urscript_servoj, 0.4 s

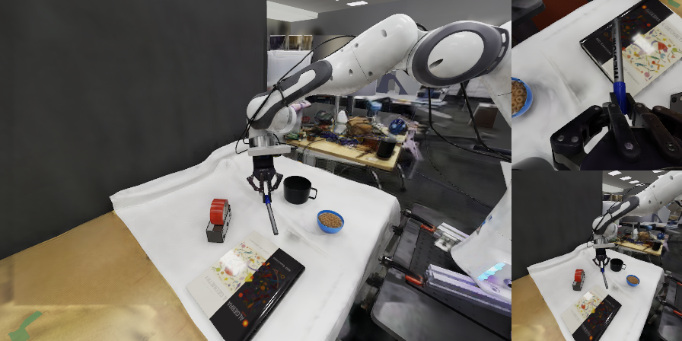R joints 12 44 3 -84 24 105 40, 575 255 153, -44 35 -83, 62 78 0, 17. Camera 228 668 591, 60 -62 -51, -73 -69 -2
servoj([0.2038, 0.7649, 0.0537, -1.4610, 0.4227, 1.8241, 0.6989])
rq_move(205)

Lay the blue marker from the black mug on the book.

servoj([0.2237, 0.7064, 0.0959, -1.6756, 0.6223, 2.0587, 0.8411])
rq_move(255)
